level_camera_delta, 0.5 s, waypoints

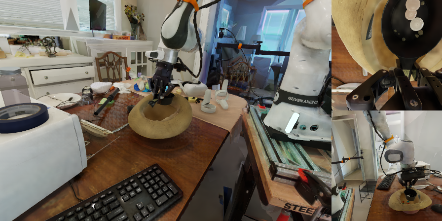R -20 268 694, -16 98 -11, 83 7 -55, 22. Camera 414, 3 42 91, 100 -7 0

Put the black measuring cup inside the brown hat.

R496551503502499501479
